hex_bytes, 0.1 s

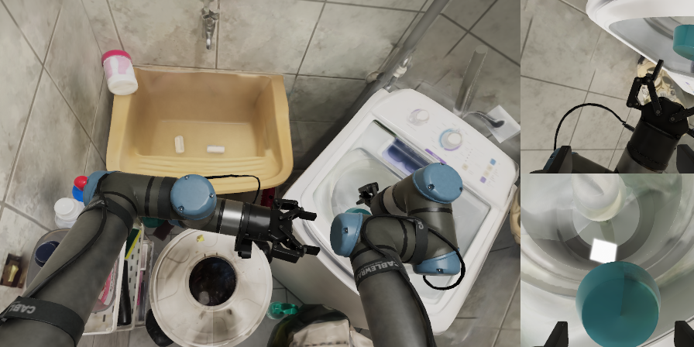R 407 749 241, 7 100 7, 28 5 -96, 88. L 229 643 168, 99 3 -13, 11 36 93, 88. Camera 1721, 14 89 43, 99 -15 0

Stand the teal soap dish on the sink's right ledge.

8008008008008008000007EF8858C675B79F613000
